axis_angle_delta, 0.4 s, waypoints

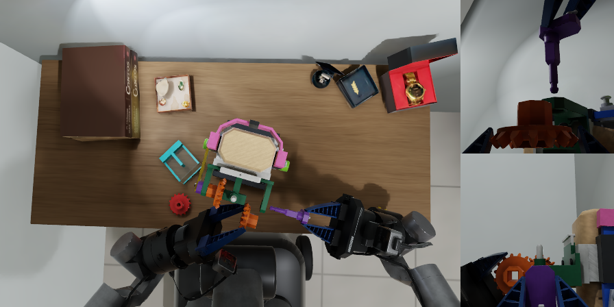R 210 -122 250, 20 84 50, 97 -25 4, 22. L 207 4 254, 38 -83 41, 56 -15 -82, 60. Camera 292 5 858, 6 4 -100, 1 -100 -4

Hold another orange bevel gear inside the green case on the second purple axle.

right position: 0.0 0.0 0.0; rotation: -0.75 -0.51 -0.42 0.1; gripper: 0.7
left position: 1.0 -0.2 0.1; rotation: 0.36 -0.02 0.93 0.1; gripper: 4.6
